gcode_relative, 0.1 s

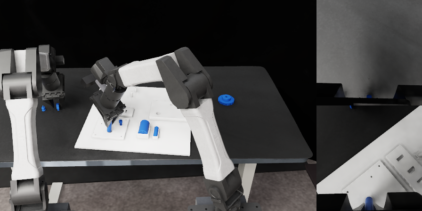R 351 81 50, 38 37 -85, 69 -73 -1, 13. L 508 291 24, 52 4 -85, 8 -100 0, 28. Camera -542 -43 776, 81 -4 -59, -5 -100 0

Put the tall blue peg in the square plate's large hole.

T1 G91 G1 X-0.7 Y-2.0 Z-1.0 A-0.3 B0.4 C0.1 S0.0
T2 G91 G1 X0.0 Y0.0 Z0.0 A0.0 B0.0 C0.0 S27.5
